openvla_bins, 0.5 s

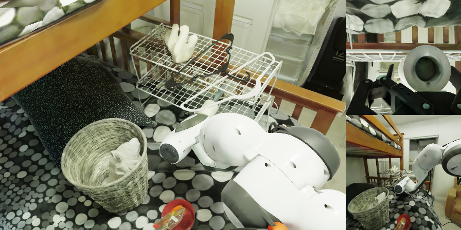R 125 3 1160, 40 -32 86, -90 -31 30, 89. Camera 1000, 0 -71 -70

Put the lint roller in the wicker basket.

128 128 128 127 127 128 255
